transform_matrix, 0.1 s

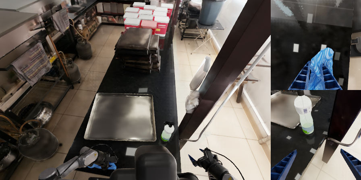R 244 -416 204, 76 31 -57, 37 -93 -1, 101. L 228 218 25, -1 -49 -87, -100 3 0, 21. Camera -61 57 1240, 67 -3 -74, -3 -100 2
right matrix: 0.536 0.368 0.760 0.244 0.205 -0.930 0.306 -0.416 0.819 -0.008 -0.574 0.204; gripper: 0.101
left matrix: -0.029 -1.000 -0.012 0.228 -0.873 0.031 -0.486 0.218 0.486 -0.004 -0.874 0.025; gripper: 0.021

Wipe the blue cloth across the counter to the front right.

left matrix: -0.029 -1.000 -0.011 0.221 -0.861 0.031 -0.508 0.161 0.508 -0.005 -0.861 0.026; gripper: 0.000
